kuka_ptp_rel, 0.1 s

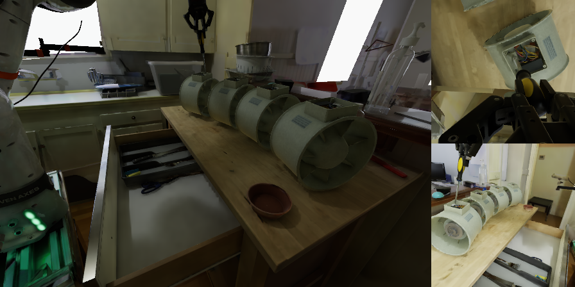R joints 11 27 1 -49 2 92 -58, 709 157 395, 25 10 -96, -91 35 -20, 25. Camera 141 -597 321, 60 66 -45, 75 -66 3

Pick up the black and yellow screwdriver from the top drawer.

PTP_REL {A1 0.01, A2 -0.06, A3 0.00, A4 -0.13, A5 0.00, A6 0.08, A7 0.01}
GRIP(0.0)
